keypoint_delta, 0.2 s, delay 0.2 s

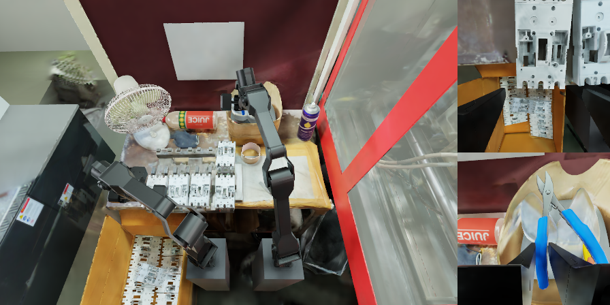R 39 738 691, -11 77 63, 99 11 4, 11. L -315 820 327, 4 99 17, 100 -3 -6, 80. Camera 978, -2 85 53, 100 2 0

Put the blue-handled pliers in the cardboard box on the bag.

R497547515518520476496516475 L500500500505499500496500500
